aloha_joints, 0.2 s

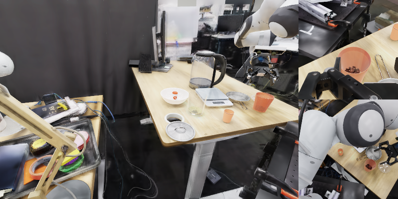R joints -20 71 -50 -69 43 55 -12, 339 -332 128, -40 79 -46, 89 45 1, 88. Camera 216 540 411, 65 -59 -48, -67 -74 -1
[-0.355, 1.232, -0.875, -1.202, 0.753, 0.962, -0.205, 1.00]

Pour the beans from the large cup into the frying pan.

[-0.420, 1.315, -0.849, -1.062, 0.719, 0.925, -0.222, 1.00]
